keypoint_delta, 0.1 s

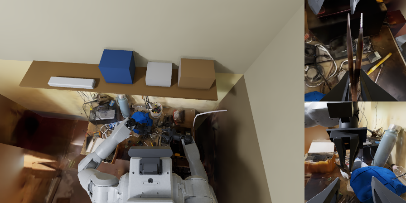R 55 1212 331, -96 0 28, 28 1 96, 43. L -39 1244 336, 71 67 -22, -32 4 -95, 15. Camera 1477, -2 89 45, 100 2 0

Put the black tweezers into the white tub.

R499507480500491493501489502 L503495504518485516507487489
